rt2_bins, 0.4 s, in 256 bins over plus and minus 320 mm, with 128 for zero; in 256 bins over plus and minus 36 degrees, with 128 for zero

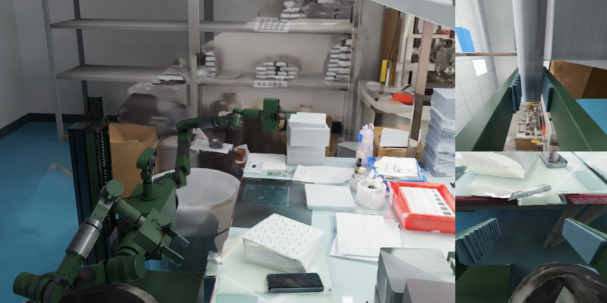R 303 -430 38, 80 0 -60, -1 -100 -1, 86. L 653 624 192, 100 -8 0, 0 0 -100, 22. Base. Camera 608 -1779 873, -11 93 -34, 99 12 0

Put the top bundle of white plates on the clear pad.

0 128 128 128 128 128 128 0 129 129 131 132 118 130 255 128 128 128
